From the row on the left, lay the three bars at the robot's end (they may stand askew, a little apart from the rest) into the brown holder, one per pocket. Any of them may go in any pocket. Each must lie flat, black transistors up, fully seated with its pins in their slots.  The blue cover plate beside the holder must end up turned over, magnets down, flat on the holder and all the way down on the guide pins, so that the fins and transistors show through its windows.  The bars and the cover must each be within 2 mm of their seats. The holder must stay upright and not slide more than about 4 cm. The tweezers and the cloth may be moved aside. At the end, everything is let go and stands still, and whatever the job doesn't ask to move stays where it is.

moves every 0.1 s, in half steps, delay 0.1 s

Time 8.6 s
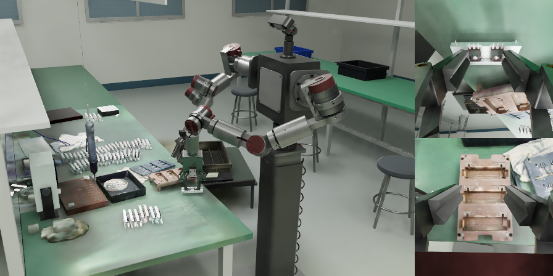C520 R463690695453585477456500590056e496644770 L482711666497593535400499495044e544642617

hold
hold
L501500502500498500514
L501500502500500500512
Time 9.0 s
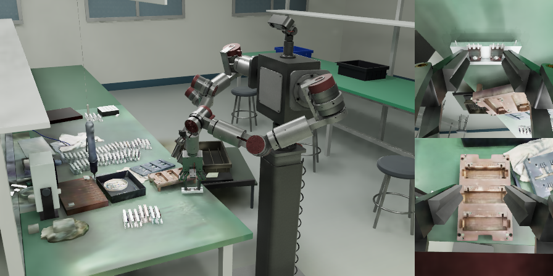C520 R463690695453585477456500590056e496644770 L482711666497593536400499494045e544642617

L500500500500500500510
hold
hold
hold
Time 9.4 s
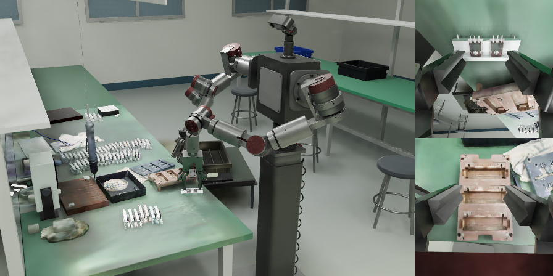C520 R463690695453585477456500590056e496644770 L482711667497593536400499494054e544642617

hold
L501488495
L501474490
L496464473490508506500
Re521514500 L492458458482516513500
Re524516498 L482470450474526520500e491480480
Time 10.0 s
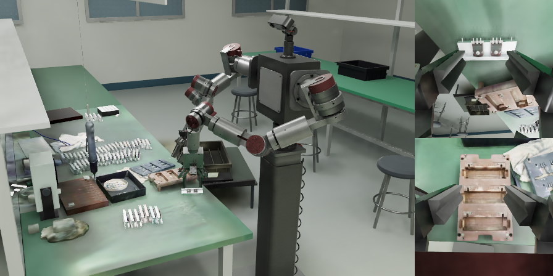C520 R462689695452585477455499589056e497645770 L482705662495595530400495500054e544641615

R504504500 L478490446466532525500e496486481
R502502496498494501500 L472502433454540532500
R504502491498488501500 L467506424445548537500
R511506475498474501500 L467512415438556541500
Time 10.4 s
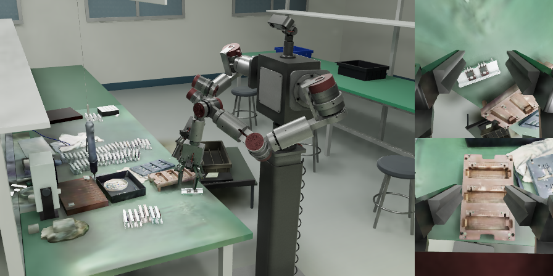C520 R464690693454585475453500588056e498646770 L476703651480598507407479529054e544640612

R519508461497460502500e513526518 L463512408434560546500
R529514443495440503500e508532530 L464514407434560546500
R540522430494426501500 L466516411436558545500
R540524426494420501500 L473516418443550538500
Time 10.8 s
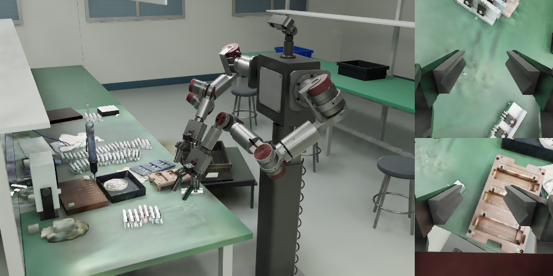C520 R470692683465584457422500563056e498650775 L467704634445581480439477576054e552647602

R538522422494418501500 L479514429451542531500
R530520432494430501500 L477514441461532525500
R524518442494442501500e506486478 L475516450470526520500
R517530458496460500500e519496477 L472520463482516513500
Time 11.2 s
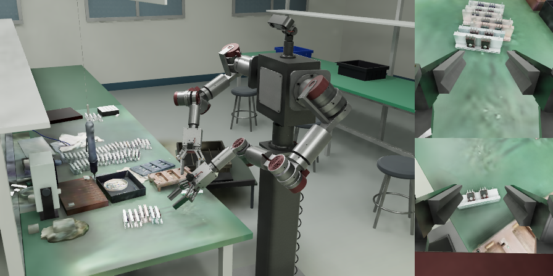C520 R479698668495582443401501510056e494649778 L462706622422558477468495595054e562651588

R517540469497476499500 L469522472488510507500
R508544486498488501500 L476514486495506503500
R503540494 L484508493
R502530499 L494504497
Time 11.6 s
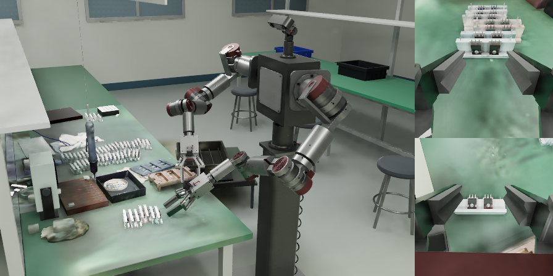C520 R481704663504580441400501495056e495648775 L457710617418553478474500597054e565651584

R501520502
R500510500
R500506500e516506495
R500504500e515506494
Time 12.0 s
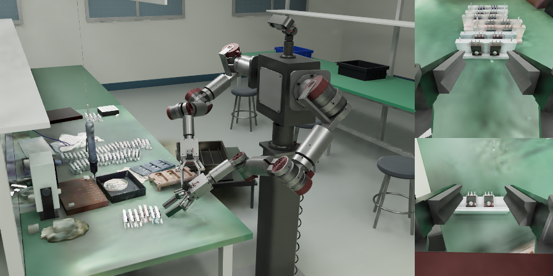C520 R481707663504580440400501495056e496649776 L456711617418553478474500597054e565651584

R503506501
R502506499
R500504500
hold
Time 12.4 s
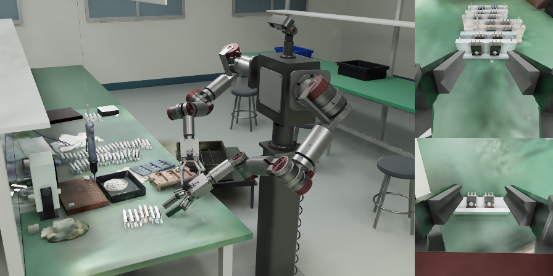C520 R481707663504580440400501494056e498650775 L457711617418553478474500597054e565651584

hold
hold
hold
hold
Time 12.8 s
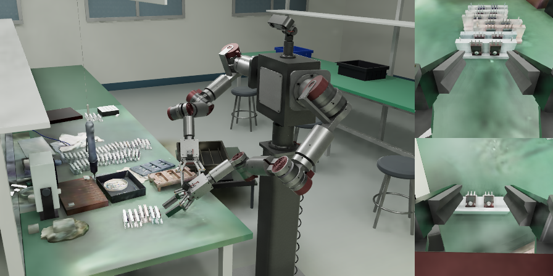C520 R481708663504580440400500494056e498650775 L457711617418553478474500597054e565651584

R502504499 L496502500
R504508500 L490504499
R507512500500498500494 L484506496
R509516499500498500494 L481508495
R507518500 L484510496
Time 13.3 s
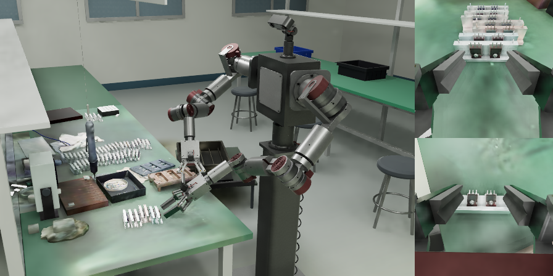C520 R482709663504580441400500493053e499651775 L454712616418553478474500597054e564651585

R503520501 L487508498
R501516502 L493504500501500502475
R500508500 L496502500501500502475
R502504499498500501480 L500500500500500500483
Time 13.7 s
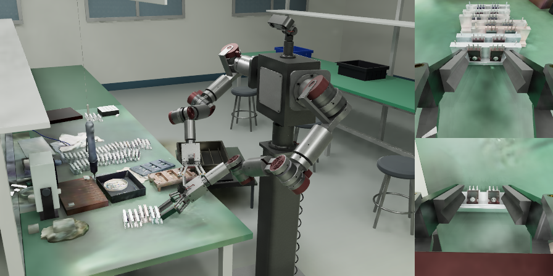C520 R482713663504580441400500493051e500652776 L452713616418553478474499597046e563651585

R502500499498500501480e511504498 L501500502499500498486
R501502502500500500486 L500500500500500500486
R500502500502500499487 L500500500500500500486
R500500500500500500487
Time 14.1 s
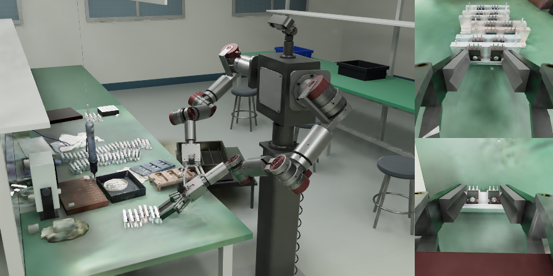C520 R482713663504580440400500493044e501653776 L451713616418553478474500597044e563651586

hold
hold
hold
hold
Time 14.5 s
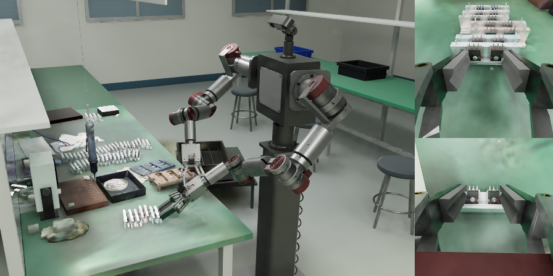C520 R482713663504580440400500494044e501653776 L451713616418553478474500597044e563651586

R500488500 L508500502
R500478500 L514498504
R498460501 L524494509502498499490
R498448501 L533490513503496498490
R481440507498516501490 L538480526511488491490
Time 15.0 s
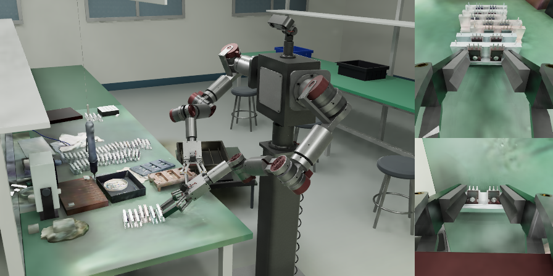C520 R484708663505580441400501493044e500652775 L455711617418553478474499596044e563651586

R464442514498530501490 L541472534520482486490
R443458529495548503490 L539470551530474480490
R427470538495564503490 L538472557535468477490
R414486550495576503490 L534478575546460471490
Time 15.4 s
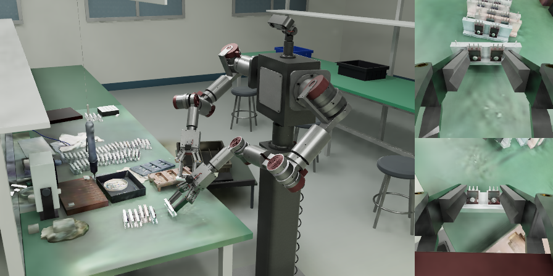C520 R474697667486579440403501523044e500653777 L464707623430567475457489590044e560651592

R403490552493584504490 L534488582553454464490
R411494550493578504490 L533490596558448461490
R422494545493572504490 L534492603561444457490
R441498534495554503490 L534490603563446456490
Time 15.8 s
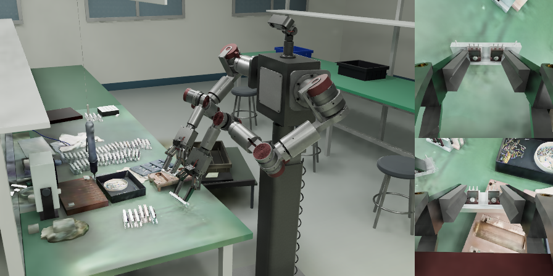C520 R454695679452575455433502574044e506656776 L472706639459590485423475559044e549646607

R459502524497536502490 L534488598562448459490
R476506514497522502490 L529490585553452464490
R489510509498508501490 L526492575546458468490
R496514505e492504510 L520500558539468475490e492488491
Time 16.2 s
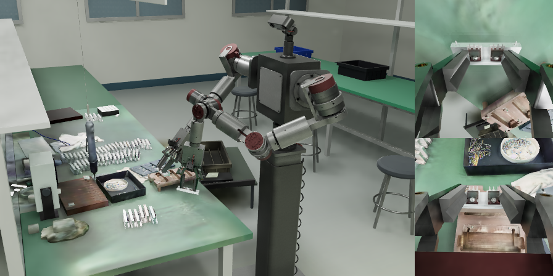C520 R446696684442574466453504588044e509655772 L479705656488598514402486515044e543639615

R496514505 L517506545530474480490e497496483
R496508505 L513518527521480485490
R499506503498500501490 L510526522516486488490
L504528511508492493490
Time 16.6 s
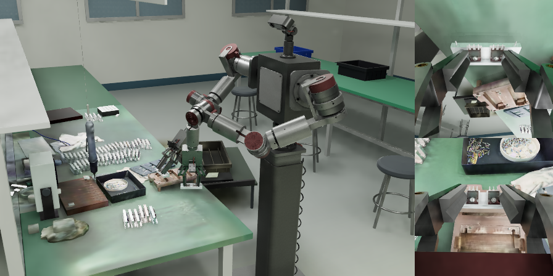C520 R446698684441574466454504588044e508655773 L481706665496595532400498496044e542638614

L502524503
L501516502
L501508502
hold
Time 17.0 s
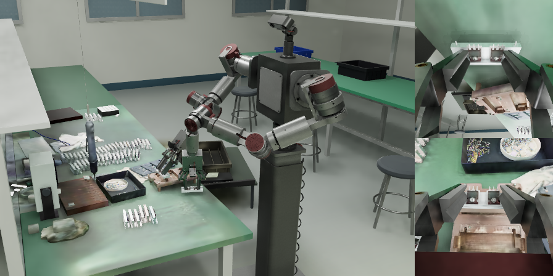C520 R446699684441573466454504588044e508656774 L482710666497594535400500493044e543639614

Re490498503 Le498496489
Re490498503 Le498496489
L500500496
hold
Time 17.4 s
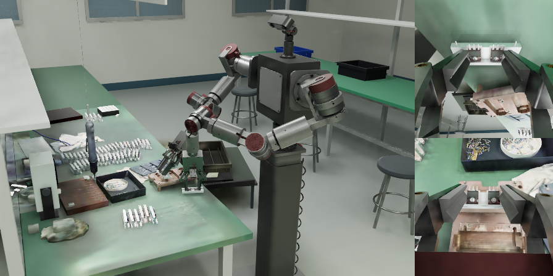C520 R447700685442574466454504588044e508656775 L482711666498594535400500493044e543639613

hold
hold
hold
hold
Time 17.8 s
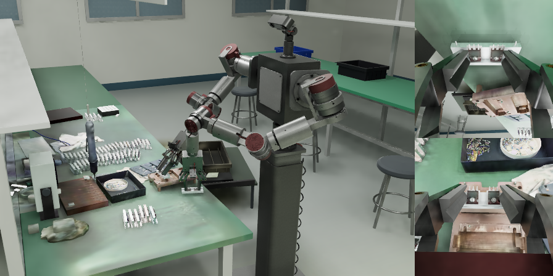C520 R446700685442574466454505588044e508656775 L482711666498594534400500493044e543639613

hold
hold
R498502501 L500502500500500500514
R497502502498502501490 L500500500500500500512
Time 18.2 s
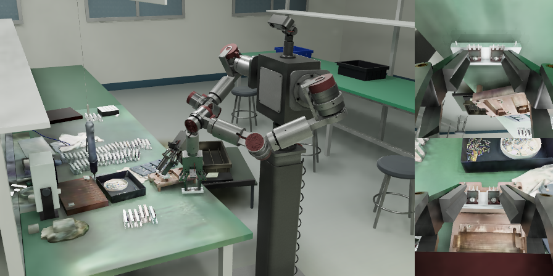C520 R446700685442574466454505588044e508656775 L482711666498594534400500493045e543639613

R497504502495502503490 L500496500500500500510
R497508502495500503490 L501492497
R495510507497500502490 L500474488
R495508507494500501490 L502458483
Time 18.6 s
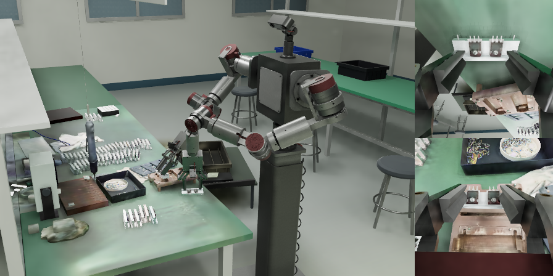C520 R445700685440571464454507589044e508657777 L482710665498594535400500493054e543639612

R496508505 L498458485
R496508505498502501490 L499466487
L498480492e496488481
Re490498503 L498494497e497492488
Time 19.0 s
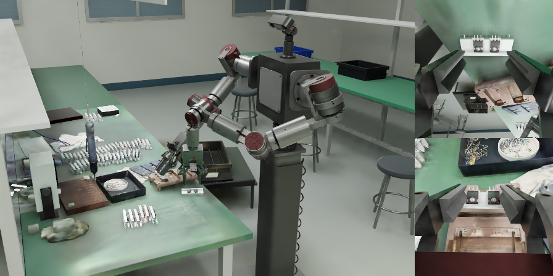C520 R444701685439570462455509589044e508659779 L483703663498594535400501493054e542637609

Re489498504
hold
hold
hold
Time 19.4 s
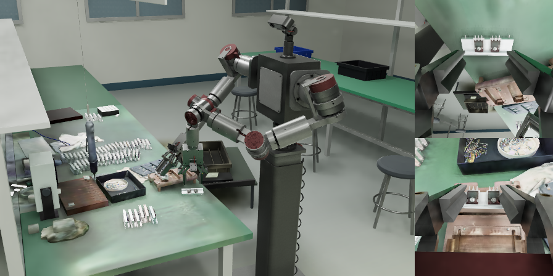C520 R445701686439570462455509589044e507659780 L483703662498594535400501493054e542636608

hold
R502502503
R503504505
R503504505498498501490
R503506505
R500508507
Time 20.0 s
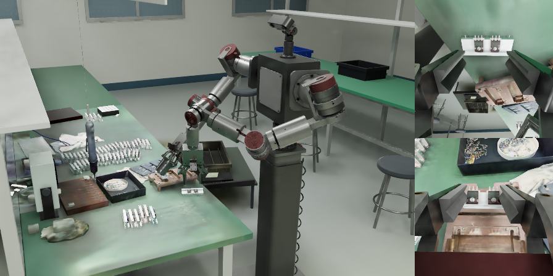C520 R445701686439569461454509588044e507660781 L483703662498594535400501493054e542636608

R499506505
R498506504
R499508503
R500510500501500497490e488496503
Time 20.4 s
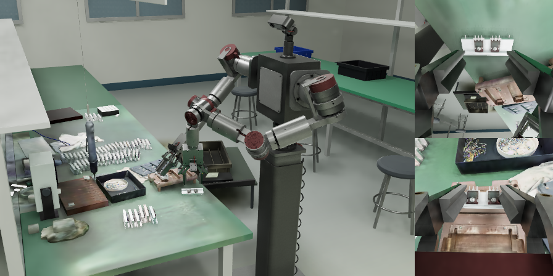C520 R445702687439569461454509588044e507661782 L483703662498594535400501493054e542636608

R500510500e487496501
R498506501
R498506501
hold
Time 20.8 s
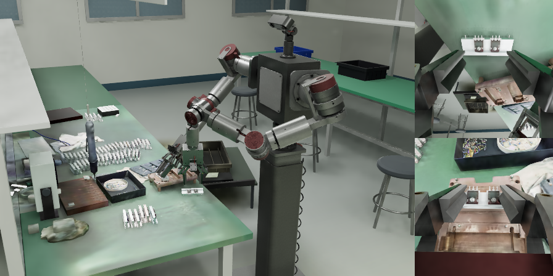C520 R445704687440570461454510588044e506661783 L483703662498594535400501493054e542636608

hold
hold
hold
R500500500500500500514 L494502490492508507500
R500500500500500500511 L487502478482516513500
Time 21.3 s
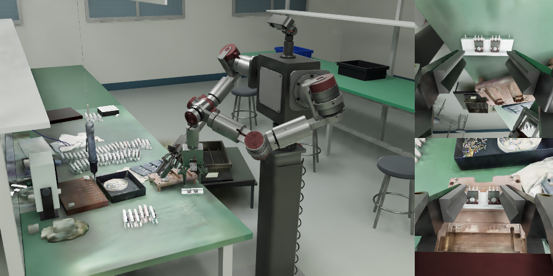C520 R445704687440570461454510588045e506661783 L482702662497594533400499495054e541635609

R500490500500500500508 L481504463472524519500
R500480500 L473504453465532523500
R515470489503486501500 L466506439453542530500
R532464479504474500500 L458508427443548538500
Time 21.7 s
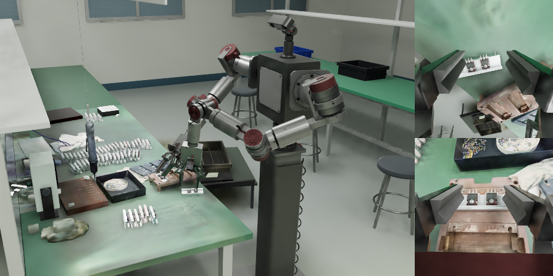C520 R446702687441570460452509587054e505660783 L477703654487598514403485517054e541635609

R552476465506456499500 L453510416435556543500
R567488456509442499500 L451512408430560543500
R584496449511428498500 L454512409432558542500
R598496438513416499500 L456512412435556543500
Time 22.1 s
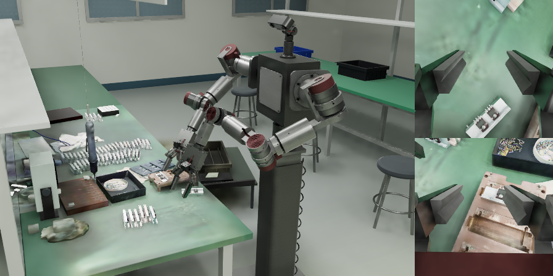C520 R458699679459574446423503564054e500658785 L467703637455587480427477564054e545639605

R593498441511420498500 L465512423443548538500
R589494441510426497500 L471512431453540530500
R568504453508444498500 L469514444464530521500
R554510462506458499500e514474452 L470518453471524517500
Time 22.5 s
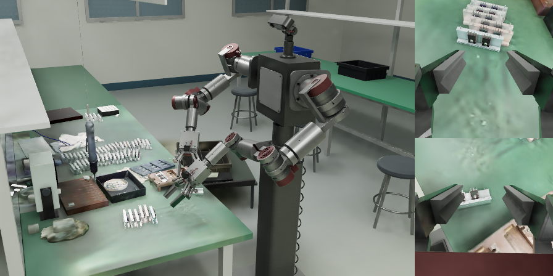C520 R476699668493579439401500511054e493652781 L458705623427562472458492590054e553645593

R534530478503474498500e525494467 L469520467481514511500
R524540486502490496500 L470524473490506503500
R509536495 L478514490
R503528498 L488506495
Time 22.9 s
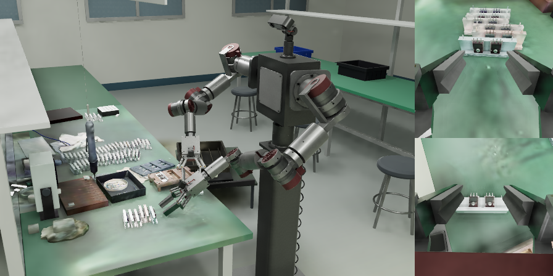C520 R482705663503581441400500494054e496649776 L453710617421554472467501594054e556646589

R504516500 L496502500
R504506500
hold
Re511504498
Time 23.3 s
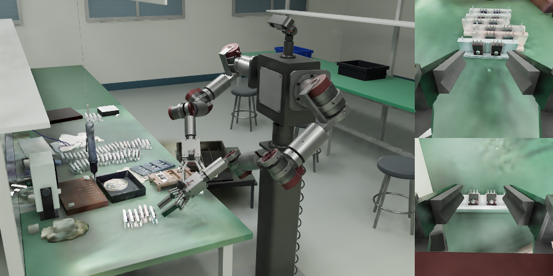C520 R482708663504581441400500494054e497650776 L452710617420554472467501595054e556646589

Re509504499
hold
hold
hold
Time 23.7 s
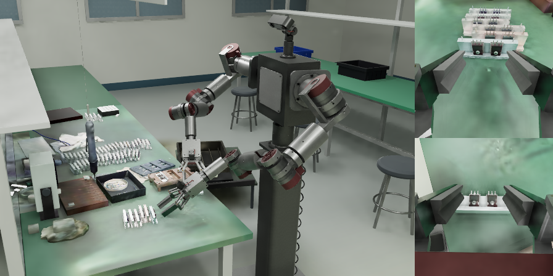C520 R483708663504581441400500494054e497650775 L452710617420554472467501595054e556646589

hold
R500502500 L495502499501504502500
R500506500497498499500 L489504497501508502500
R499514498 L483508491498506501500
R499518498 L481510491498506501500
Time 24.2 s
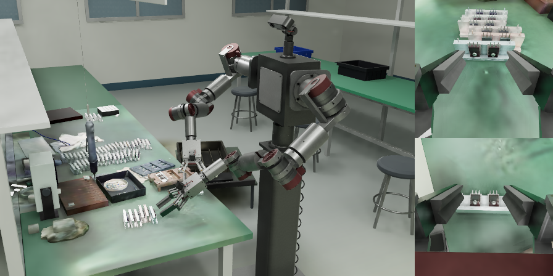C520 R483709663504580440400500493054e498651776 L450711617419553475471500596054e556645588

R502518499 L483510494
R503518501 L485508495
R500514500 L492504498500500500475
R500510500 L497500499500500500475
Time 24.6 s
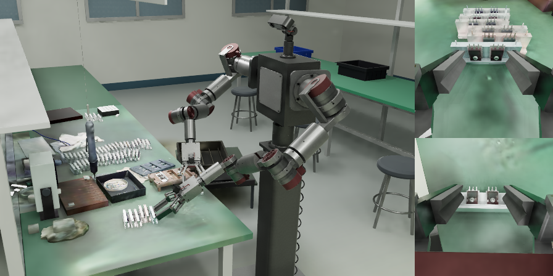C520 R482712663504580440400500493054e499652776 L447713616418553477473501596051e556645587

R502504499500500500476e511504496 L500500500500500500483
R502502499500500500476e511504496 L500500500500500500486
R503502501500500500485 L500500500500500500486
R500500500500500500487 L500500500500500500486
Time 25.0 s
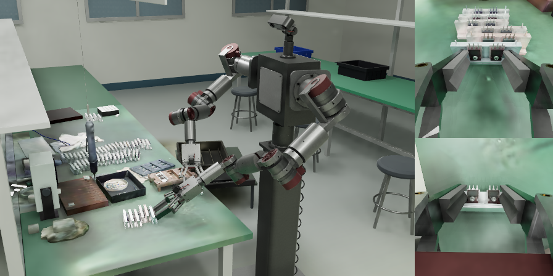C520 R482713662504580440400500493044e500652776 L447713616418553477473501596044e556645588

R500500500500500500487
R500500500500500500487
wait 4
R500490500 L508500502
R500478500 L515498503
R498460501 L527494510503498498490
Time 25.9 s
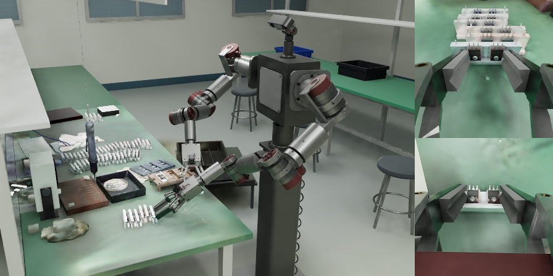C520 R483713663505580440400501493044e500652776 L447712616418553477473500596044e556645587

R497446502 L533490513505496497490
R485440511498516501490 L537480524512488493490
R474442522497530502490 L542472533520482486490
R460458539495548503490 L544472551530474480490
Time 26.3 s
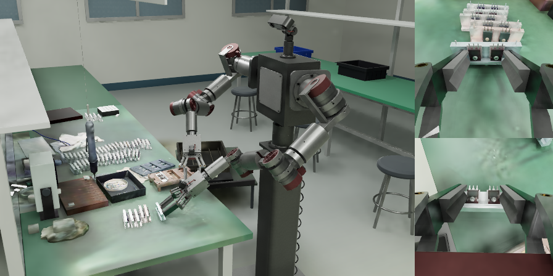C520 R481699664498579439400501505044e500652777 L457710620424560475465494593044e555645589

R451474554495564503490e535542528 L542470556535468477490
R443486568496576505490e551544519 L542478575545462469490
R436492577493586504490 L541488582553454464490
R445496572493578504490 L544490595560448460490
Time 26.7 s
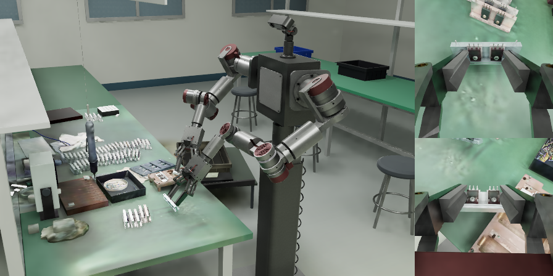C520 R469695676467577445415501552044e505658780 L464706631443579477441480578044e549642597

R450498564495570503490 L547492600563446456490
R461500548497554502490e515496482 L545492601563446456490
R475502536497538502490e499492487 L543492598562446459490
R481506523498520504490 L538492584553454464490
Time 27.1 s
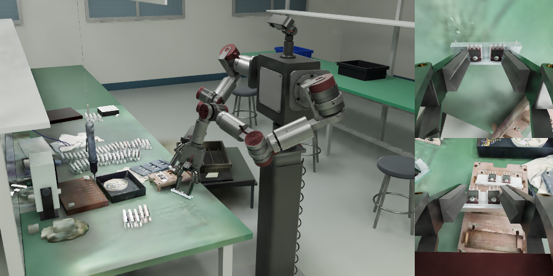C520 R461696689444575463448504585044e512660778 L474705649477597500409478535044e542636609

R491512512499508503490 L532494571546460468490
R497514506 L526500557536468474490
R498514504497502499490e485504514 L522508545530474480490
R498510504e480502514 L516518532521480485490
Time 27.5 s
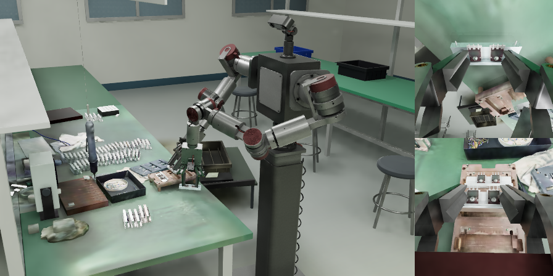C520 R459698691441573466454504589044e512661778 L480704662494596526400493503044e541634611

R494506506 L510526522516486491490
R497502502 L506528510509494495490
L504526502
L502516499
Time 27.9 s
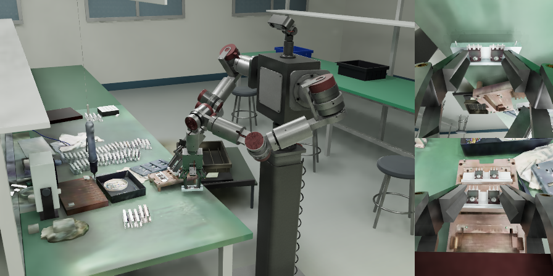C520 R458699692441573466455504589044e510661780 L482709666497594535400500494044e542637610

L501508502
Re486496504
Re486496504 Le496492493
Le498494492
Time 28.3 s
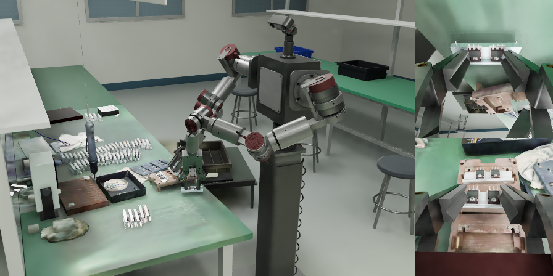C520 R459699692441573466455505589044e510661780 L482711666498593535400500494044e543638611

L500500496
hold
hold
hold
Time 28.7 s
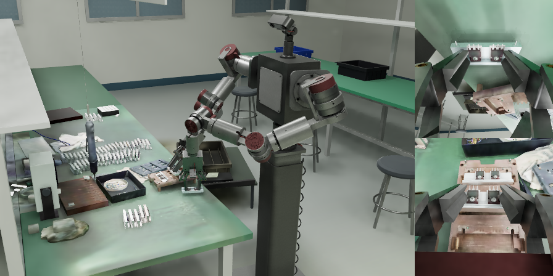C520 R458699692441573466455505589044e509661780 L482711666498593536400500494044e543637610

hold
hold
hold
R500502500 L500500500500500500514
